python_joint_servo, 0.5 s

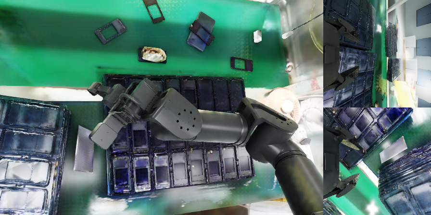R joints -43 -31 67 -107 44 33 81, 436 -55 73, 19 13 -97, 83 51 23, 92. L joints -6 20 33 -116 -25 56 -77, 482 448 219, 76 -30 -58, -37 -93 -1, 92. Camera 341 80 845, 3 -37 -93, -37 -87 33
right.servo_j([-0.743, -0.538, 1.168, -1.865, 0.776, 0.580, 1.415])
right.gripper.move(0.092)
left.servo_j([-0.104, 0.346, 0.572, -2.024, -0.442, 0.969, -1.344])
left.gripper.move(0.092)

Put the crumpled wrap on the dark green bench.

right.servo_j([-0.690, -0.622, 0.711, -1.503, 0.304, 0.799, 1.207])
